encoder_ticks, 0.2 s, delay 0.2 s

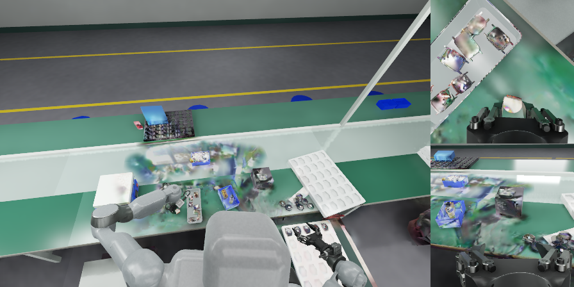R joints 84 -74 -87 116 5 -30 -78, 302 -446 224, 76 32 -57, 37 -93 -2, 89. L joints -2 -38 68 -90 19 7 62, 419 269 14, 0 0 -100, -80 60 0, 35. Camera -41 21 1332, 63 1 -78, 5 -100 2
3001,1205,1064,3371,2104,1705,1161,89,2021,1612,2817,1022,2261,2126,2753,35

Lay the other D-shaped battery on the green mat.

3001,1205,1064,3371,2104,1705,1161,89,2023,1610,2816,1022,2262,2127,2752,24
